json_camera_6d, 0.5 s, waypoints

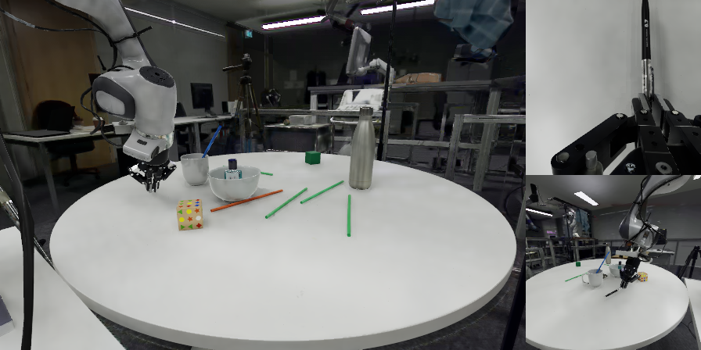R -320 36 803, -30 72 62, 80 -17 57, 10. Camera 289, -2 -96 -27
{"arm": {"position": [-0.320, 0.036, 0.803], "rotation": [-0.519, -0.669, 0.532, 0.802, -0.166, 0.574], "gripper": 0.010}}

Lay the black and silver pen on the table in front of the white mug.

{"arm": {"position": [-0.314, 0.059, 0.799], "rotation": [-0.520, -0.644, 0.561, 0.814, -0.173, 0.555], "gripper": 0.000}}
